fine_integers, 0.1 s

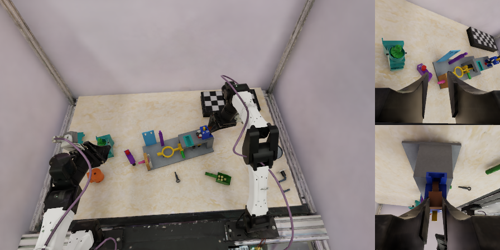R 415 -189 141, -2 27 -96, -97 -25 -5, 22. L 291 258 237, 94 -23 -26, -8 -87 48, 36. Camera -131 -43 983, 56 -3 -83, -6 -100 0
41508,-18852,14082,-23208,17846,2608,2175,29086,25809,23696,21687,3023,15574,3642

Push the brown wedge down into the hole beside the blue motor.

41516,-18918,13272,-23256,18138,2911,0,29079,25806,23676,21691,3017,15571,3658
